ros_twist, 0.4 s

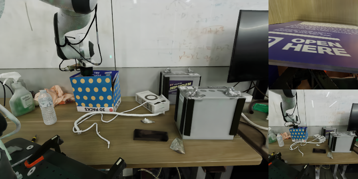R 629 392 109, 0 1 -100, 94 35 0, 53. Camera -3 -250 425, 84 42 -34, 44 -90 -1

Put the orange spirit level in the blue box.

twist: {linear: {x: -0.007, y: -0.006, z: 0.174}, angular: {x: 0.00, y: 0.01, z: 0.01}}
gripper: {position: 0.067}
